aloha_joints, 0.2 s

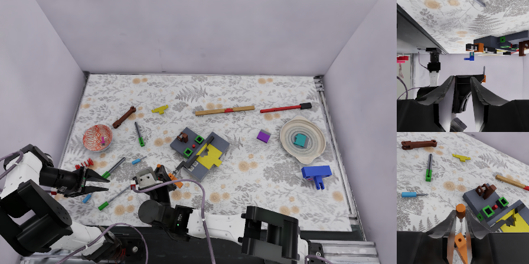R joints 79 117 71 31 63 -4, 243 149 154, 96 26 -12, 29 -91 31, 11. L joints 41 96 62 -85 29 -42, 187 332 131, 1 -64 -77, 100 2 0, 23. Camera -5 10 909, 46 2 -89, 2 -100 0
[0.715, 1.677, 1.085, -1.481, 0.502, -0.740, 0.24, 1.377, 2.049, 1.242, 0.534, 1.095, -0.067, 0.12]

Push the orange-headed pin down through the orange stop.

[0.715, 1.677, 1.085, -1.481, 0.502, -0.740, 0.24, 1.402, 2.080, 1.160, 0.803, 1.214, -0.009, 0.00]
